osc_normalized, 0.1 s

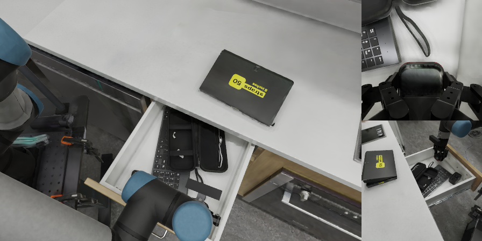R 583 -168 -106, 10 18 -98, 90 -44 1, 70. Camera 531 -243 653, 4 45 -89, 100 -8 0

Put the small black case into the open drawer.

[0.000, 0.000, -0.031, 0.000, 0.000, 0.000, -0.32]
